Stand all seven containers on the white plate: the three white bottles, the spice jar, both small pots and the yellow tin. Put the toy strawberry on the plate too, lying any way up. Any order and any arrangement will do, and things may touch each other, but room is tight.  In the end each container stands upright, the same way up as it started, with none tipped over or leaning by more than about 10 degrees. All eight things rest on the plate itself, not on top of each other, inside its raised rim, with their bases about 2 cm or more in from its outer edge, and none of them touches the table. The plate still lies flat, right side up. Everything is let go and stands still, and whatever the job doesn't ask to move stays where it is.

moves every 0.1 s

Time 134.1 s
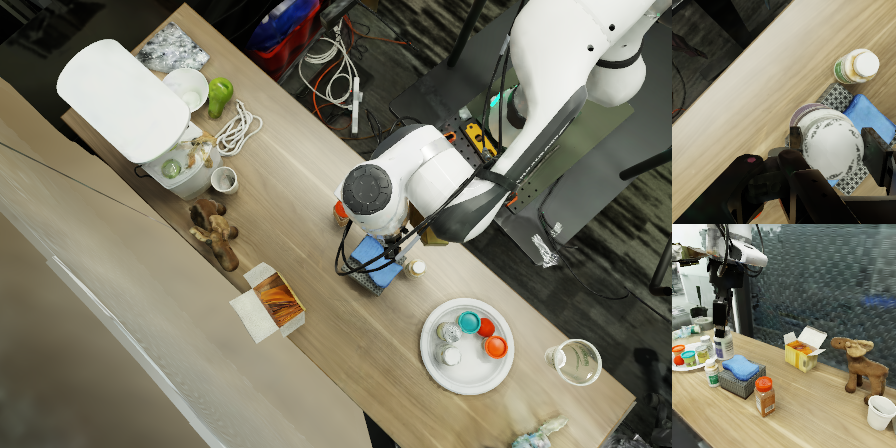C580 R534739287523597502504501400039e605635359

R524500470499504503490
R524500468498504503490
R526499464498504503490
R520500470499504503490
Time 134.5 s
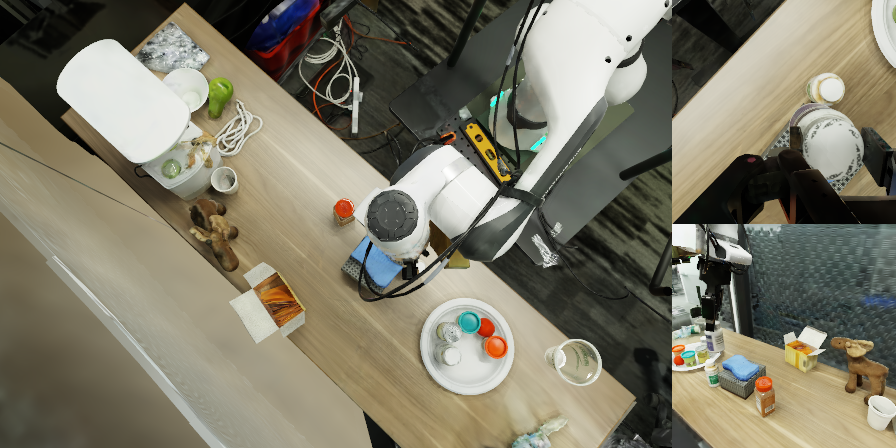C580 R542738277523597501503501400039e606635358

R520500468499504503490
R520500465499504503490
R522501460499504502490
R518502466499503502490
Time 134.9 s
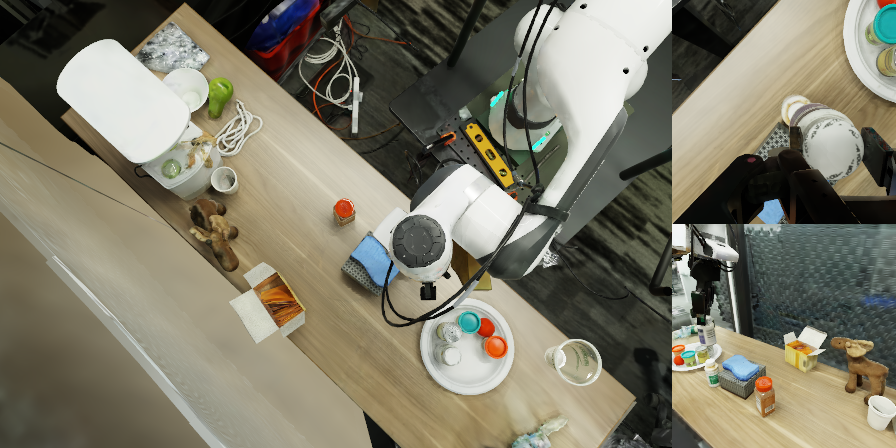C580 R549737268523597501502500400039e607635356

R518503464500503502490
R518503463500504502490
R521502458500504502490
R517502465499504502490
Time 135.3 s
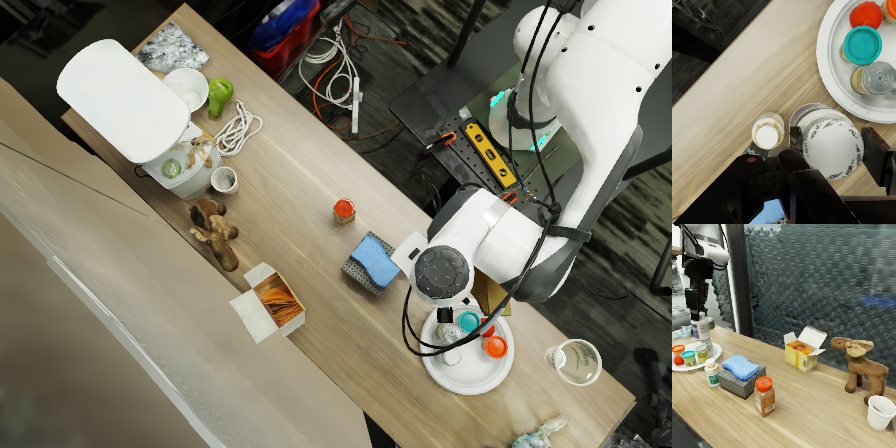C580 R555737260523597501502501400039e607636352

R518502463499504503490
R518502462499504503490
R521501458499504502490
R517502464499504502490
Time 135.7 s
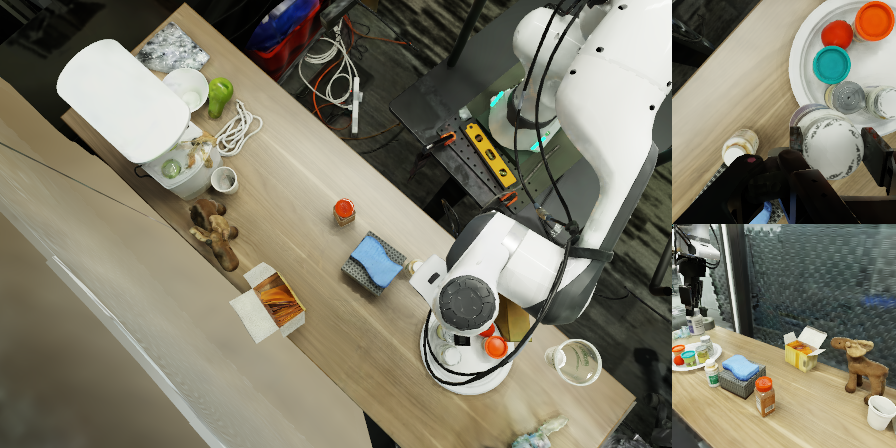C580 R563737249522597501501501400039e606637348

R518504463500504502490
R519506461500504502490
R522506457499504502490
R518506463499504502490
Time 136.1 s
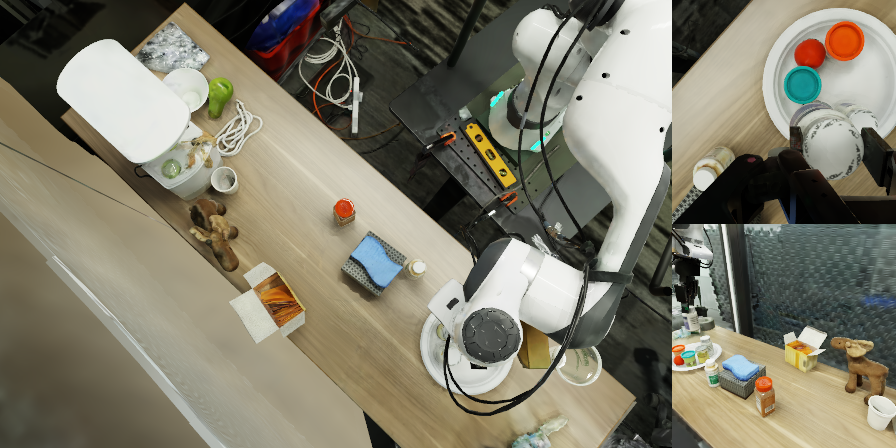C580 R570738239522597501501501400039e606639342

R518510463499504502490
R518514462499504502490
R521517458499504502490
R517515464499504502490
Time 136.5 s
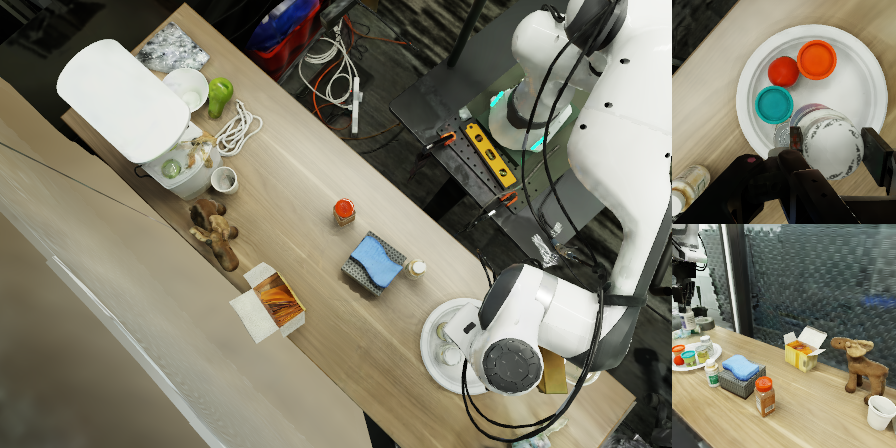C580 R577741230522598501500501400039e605641336

R517520465499504502490
R516525465499504502490
R516527466499504502490
R514525469499504502490
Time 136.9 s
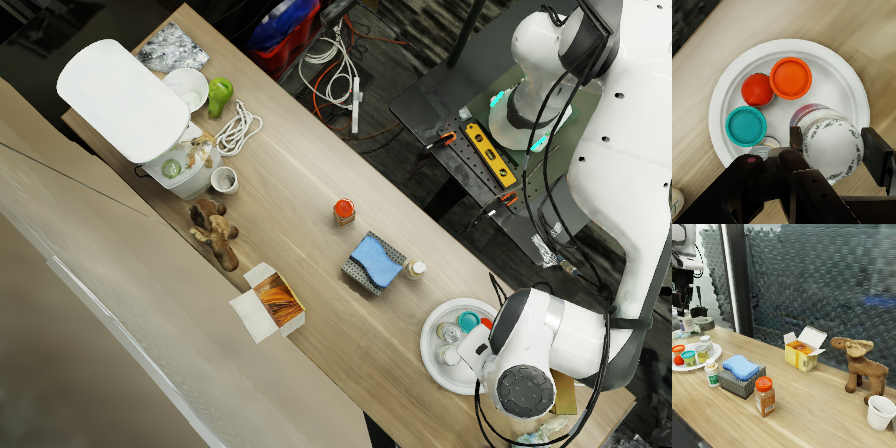C580 R582747222522597501499501400039e604645330

R510524474499503502490
R506522480499503502490
R503519484499503502490
R502517486499504502490
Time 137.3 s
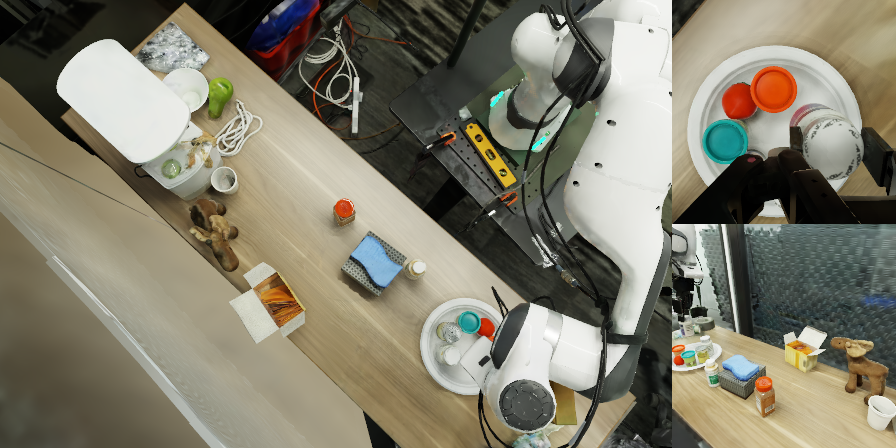C580 R585754218523597502499502400039e604648325

R502514488498504502490
R503511489498503502490
R503510491498503502490
R502509492498503502490
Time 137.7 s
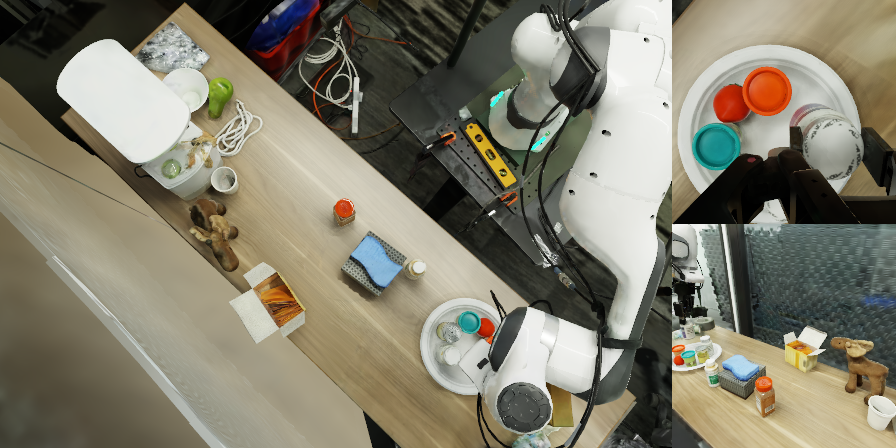C580 R585757216523597501498502400039e603650323

R502510493498503502490
R501510494499503502490
R502508494499503502490
R502505494499503502490
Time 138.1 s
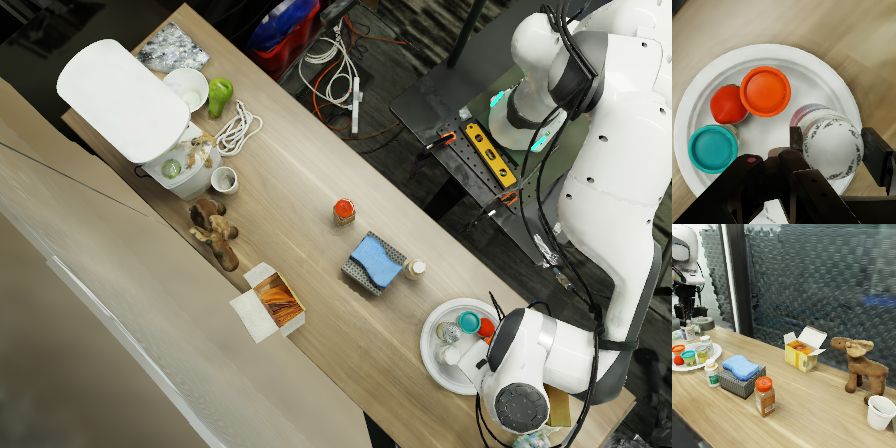C580 R585759216523597501498502400039e603650322

R501503494498503502490
R501502494498503502490
R501501494498503502490
R501501495498503502490
